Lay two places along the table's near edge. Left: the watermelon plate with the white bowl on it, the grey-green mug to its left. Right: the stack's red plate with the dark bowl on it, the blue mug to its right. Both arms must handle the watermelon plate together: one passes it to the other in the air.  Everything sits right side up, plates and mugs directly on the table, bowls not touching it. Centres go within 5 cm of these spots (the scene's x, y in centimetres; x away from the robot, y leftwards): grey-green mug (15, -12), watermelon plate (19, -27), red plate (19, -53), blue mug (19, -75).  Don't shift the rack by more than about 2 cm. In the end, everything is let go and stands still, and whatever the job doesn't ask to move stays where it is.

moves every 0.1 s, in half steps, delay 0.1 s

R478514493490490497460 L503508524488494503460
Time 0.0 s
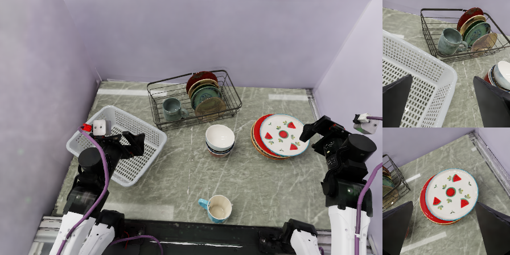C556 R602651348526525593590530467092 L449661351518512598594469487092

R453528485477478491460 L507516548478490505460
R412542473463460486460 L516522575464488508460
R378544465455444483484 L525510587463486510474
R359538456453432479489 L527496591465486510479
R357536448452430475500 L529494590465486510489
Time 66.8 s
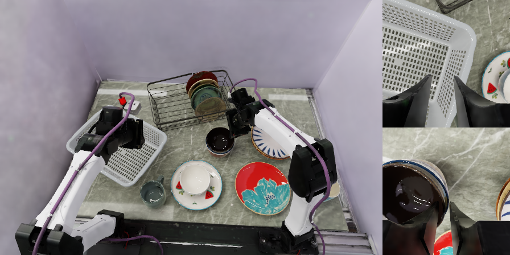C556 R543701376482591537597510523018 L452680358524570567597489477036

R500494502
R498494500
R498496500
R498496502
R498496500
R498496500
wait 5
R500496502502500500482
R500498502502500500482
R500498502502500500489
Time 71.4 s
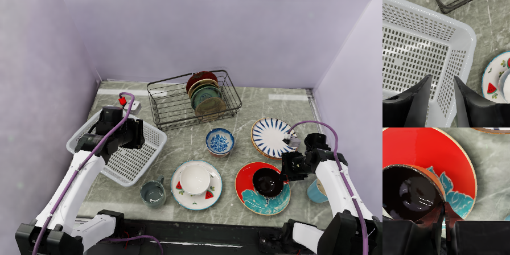C556 R586707332473590533596522519004 L452680358524570567597489477036

R485518491491496511497
R483518491491496511497
R483518489491496511497
R483518489491496511497
R483518491491498511497
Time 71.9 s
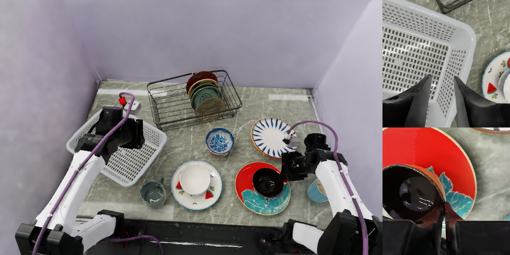C556 R586708332473590533596522520004 L452680358524570567597489477036

R483516491491498511497
R486510493494498508497
R492506492496498506497
R496502494
R498502496
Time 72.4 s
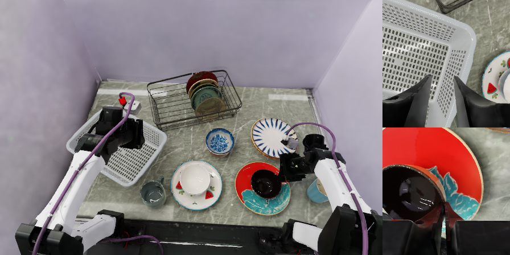C556 R584710332468590530594527520004 L452680358524570567597489477036

hold
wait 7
R502500498498500498527
R502500498498500498527
R502500498498500498523
hold
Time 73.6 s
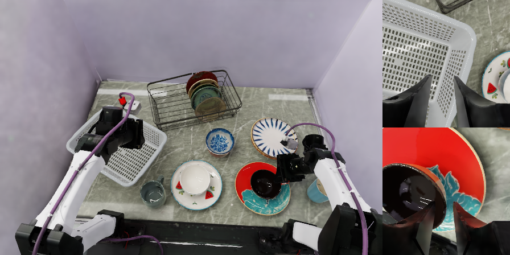C556 R583710331467590528594528520029 L452680358524570567597489477036

R502498502
R502498504
R502498504
R502478496498500498500
R499458488494500500500
R499418488
R499388490
R500372496
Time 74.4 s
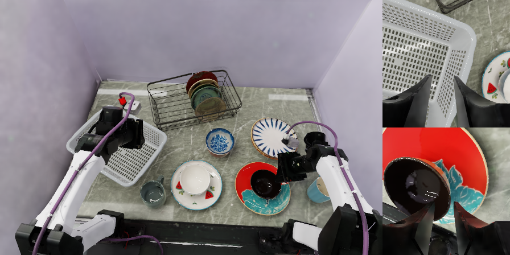C556 R583704330467591526594529519030 L452680358524570567597489477036

R500370494502500498500
R500396494500500498500
R500422492498500498500
R499458490
R499482490
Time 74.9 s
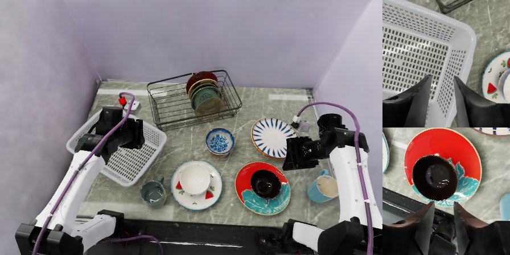C556 R584682333468590531594527521030 L452680358524570567597489477036

R500494492
R502496496
R502494500
R502494502
R502494504
